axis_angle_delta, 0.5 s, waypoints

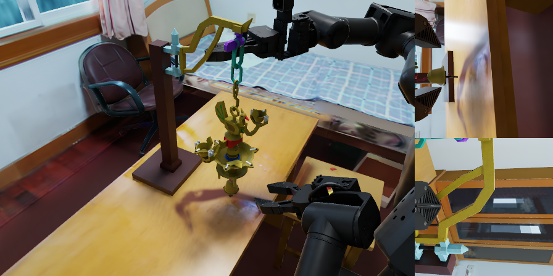R 534 -8 469, 56 82 -9, 82 -57 -1, 0. L 335 13 101, 85 -16 -50, 16 99 -3, 60. Camera 149 592 760, 43 -66 -61, -84 -55 0

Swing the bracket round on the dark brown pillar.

right position: 0.1 2.8 0.2; rotation: -0.01 -0.04 -1.00 4.7
left position: 0.0 0.0 0.0; gripper: 6.1
